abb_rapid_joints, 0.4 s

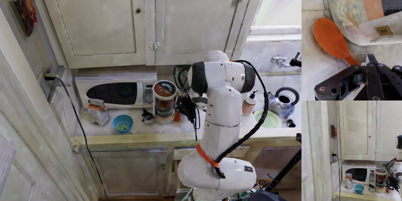R joints -51 30 2 -124 88 141 -31, 455 -369 16, 67 19 -72, 74 -20 64, 0. Camera -80 400 1077, 48 -49 -73, -71 -70 0
MoveAbsJ [-51.0,30.5,2.2,-123.9,87.7,141.1,-30.8], vmax, fine, tool0;
g_MoveTo 0.0;

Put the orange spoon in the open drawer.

MoveAbsJ [-51.6,30.6,2.5,-123.7,88.0,141.1,-31.4], vmax, fine, tool0;
g_MoveTo 0.4;
